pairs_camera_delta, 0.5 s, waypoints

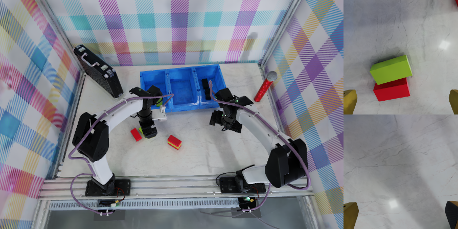R 247 53 925, 8 33 94, 95 27 -18, 87. L -119 58 958, -1 52 86, 37 80 -48, 93. Camera 957, -2 -49 -87

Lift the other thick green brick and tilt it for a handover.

R: position x=+0 y=+0 z=+0 rotation rx=+0.2 ry=+0.4 rz=+0.3 grip=+1 | L: position x=-24 y=+17 z=+40 rotation rx=+1.1 ry=-7.5 rz=-14.9
